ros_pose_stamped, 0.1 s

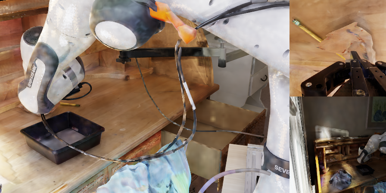R 734 -272 229, 36 -52 -77, 61 76 -23, 0. Camera 108 661 715, 26 -88 -40, -96 -28 0
pose: {position: {x: 0.7336, y: -0.2722, z: 0.2291}, orientation: {x: 0.279, y: 0.899, z: -0.208, w: 0.265}}
gripper: {position: 0.0000}

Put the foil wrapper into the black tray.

pose: {position: {x: 0.7450, y: -0.2805, z: 0.2150}, orientation: {x: 0.276, y: 0.897, z: -0.213, w: 0.273}}
gripper: {position: 0.0002}
